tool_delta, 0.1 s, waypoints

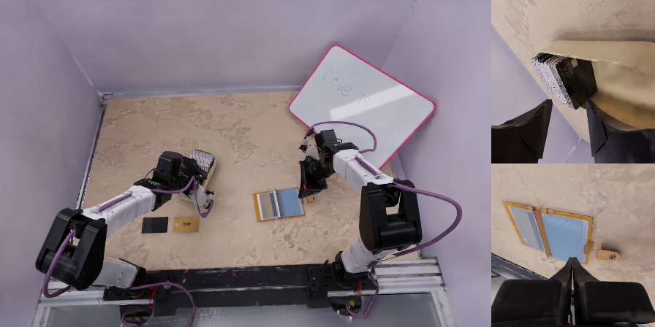R 170 888 355, -38 92 6, 92 37 10, 0. L -199 869 440, 37 75 55, -51 66 -55, 50. Camera 938, -1 88 47, 100 2 0

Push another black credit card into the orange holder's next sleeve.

R500500500 L505516505496502499501
